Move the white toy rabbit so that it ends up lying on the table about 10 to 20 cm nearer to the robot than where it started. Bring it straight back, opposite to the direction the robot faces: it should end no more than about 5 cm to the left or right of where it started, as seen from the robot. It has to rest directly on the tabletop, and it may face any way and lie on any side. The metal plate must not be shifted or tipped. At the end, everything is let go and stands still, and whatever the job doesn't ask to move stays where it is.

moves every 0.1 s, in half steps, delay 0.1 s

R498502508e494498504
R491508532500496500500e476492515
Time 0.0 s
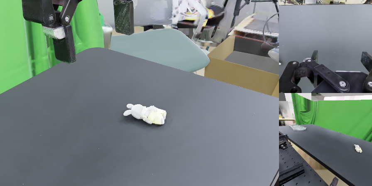C531 R489544344505600496441500419083e579458272

R482520569500494502500e449482535
R473534615500488504500e416474560
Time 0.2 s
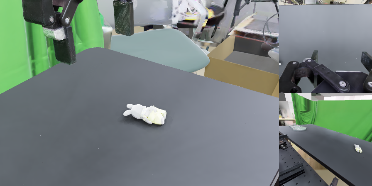C531 R489545345504600496441499419083e578458272

R470552661500486504500e387472593
R476574701500482502500e365474626
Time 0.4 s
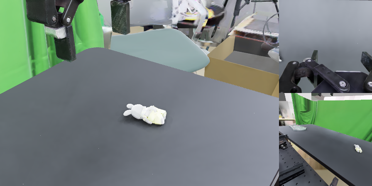C531 R488547353503600497443499418083e573456275

R484600731498480502500e356486660
R503624750498476500500e359504688
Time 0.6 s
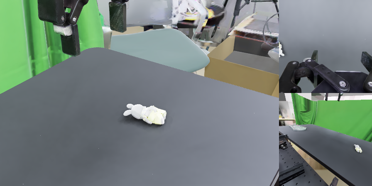C531 R487552366501600498446499416083e565455282

R503598686498482500500e396510649
R521612689500482498500e408528657
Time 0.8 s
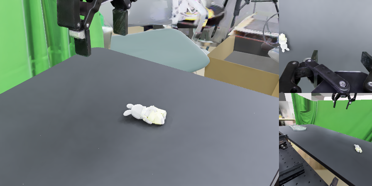C531 R488560382501600497450498413083e556454293

R539626695504480500500e422546662
R564648710506476502500e437564678
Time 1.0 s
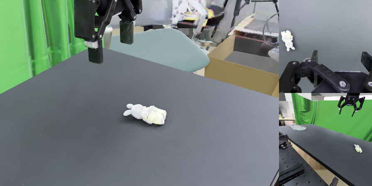C531 R490569395501600497454497411083e550456305

R554616659504482500500e456554637
R564628648502482500500e468566641
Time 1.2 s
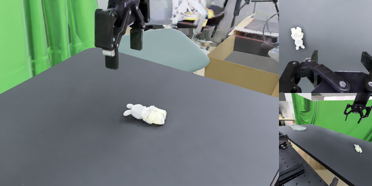C531 R496579409500600498458498409083e546459315

R564626634504482500500e480572633
R570626628504482500500e489578624
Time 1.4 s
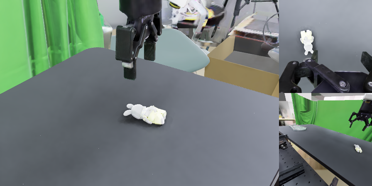C531 R502589418500600498461498408083e544464325

R569616610504484500500e497574610
R550588583504486500500e500558582
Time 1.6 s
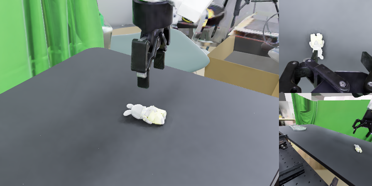C531 R508598426501600498464499407083e543468333

R521548553504490500500e501538550
R501518534504492500500
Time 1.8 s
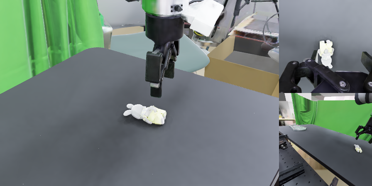C531 R513606431501600498466499406083e543473339

R489498520504494502500
R490492516504494502500
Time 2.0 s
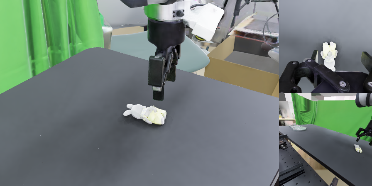C531 R514608433501600498467499406083e543474341

R496494512
R500496512
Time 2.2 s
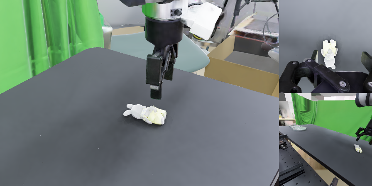C531 R513607433500600499467499406083e543474342

R502498510
R502498506
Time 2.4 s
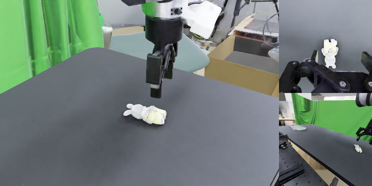C531 R513607434500600499468499405083e543474342

hold
hold
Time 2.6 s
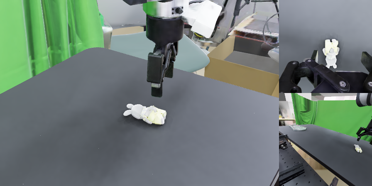C531 R513606435500600500469500405083e543474342

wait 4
R496528508
R494554514
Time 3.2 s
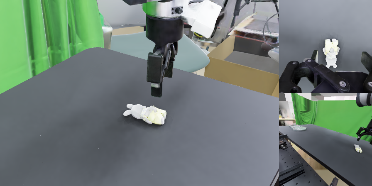C531 R513607435500600500469500405083e543475342

R492580516
R492594516
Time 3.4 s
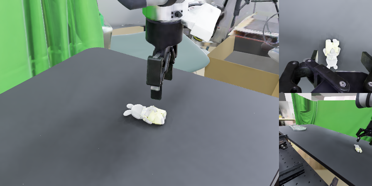C531 R513610435500600500469500405083e543476344

R494590512
R494578512
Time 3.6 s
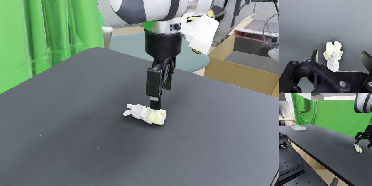C531 R512617436500600500469500405083e542480347

R496558510
R496542510
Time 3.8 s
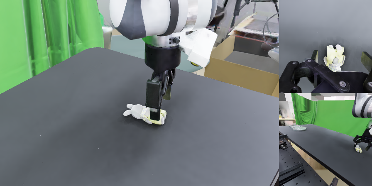C531 R512623436500600500469500405083e541483350

R496524508
R496510506
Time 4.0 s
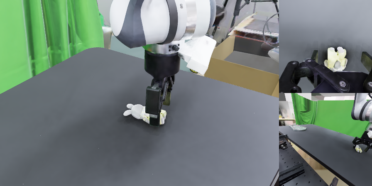C531 R512626436500600500469500405083e541485351

R498502506
R498500504
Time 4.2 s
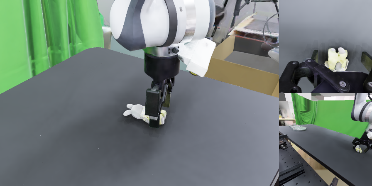C531 R512627437500600500469500405083e541486352

R498500502500502498460
R498500502500502498460
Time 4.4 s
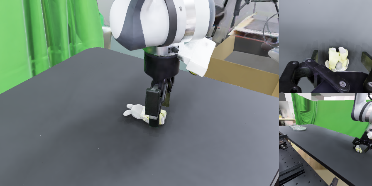C531 R512627437500600500469500405082e541486352

R498500500498502498460
R500500500498502498460
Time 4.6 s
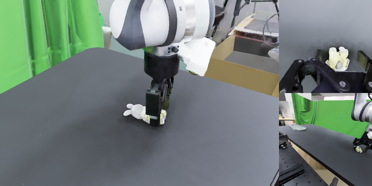C531 R512627437500600500469500405067e541486352

R500500498498502498460
R500500498498502498460
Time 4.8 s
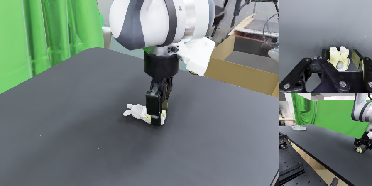C531 R512627437500600500469500405048e540486352

R502500496498502498460
R502500496498502498462
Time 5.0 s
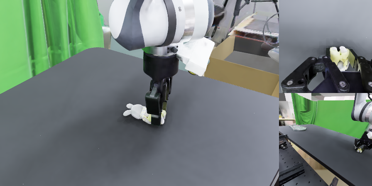C531 R511627437500600500469500405038e540486352

R504480496498500498462
R504460498498500498462
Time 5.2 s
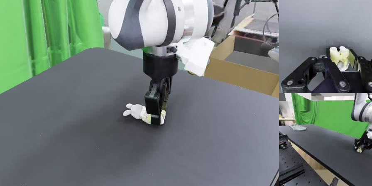C531 R511627437500600500468500405038e540486352

R512432492
R522404483
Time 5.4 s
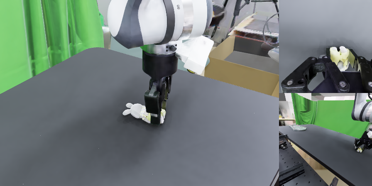C531 R511626438500600499468499405038e540486352

R521416479
R517438478
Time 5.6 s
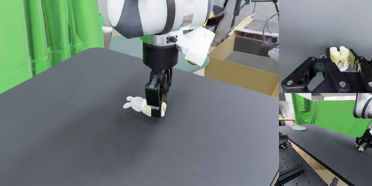C531 R512621438501600499468500405038e541484350

R513466474
R511484474
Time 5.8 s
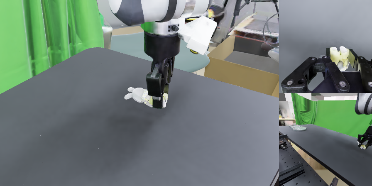C531 R512616438501600500468500405037e541481348

R511492476
R509490480
